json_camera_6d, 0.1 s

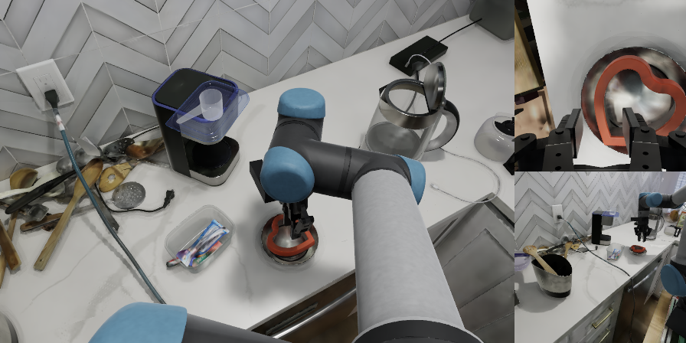R 74 113 780, 1 77 64, -31 -61 73, 32. Camera 819, 1 -58 -81
{"arm": {"position": [0.074, 0.113, 0.780], "rotation": [-0.949, 0.206, -0.237, -0.314, -0.606, 0.731], "gripper": 0.032}}

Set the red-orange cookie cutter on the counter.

{"arm": {"position": [0.085, 0.113, 0.780], "rotation": [-0.956, 0.192, -0.222, -0.293, -0.602, 0.743], "gripper": 0.032}}
